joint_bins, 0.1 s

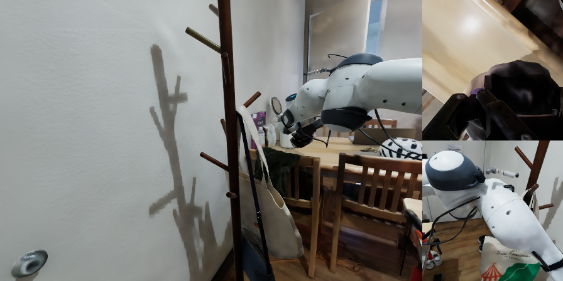R joints -2 78 -64 -77 45 141 -5, 521 -635 182, -11 -59 -80, 74 49 -46, 60. Camera 297 562 502, 62 -75 -24, -78 -62 -10

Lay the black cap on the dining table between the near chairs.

121 129 132 132 134 130 134 61
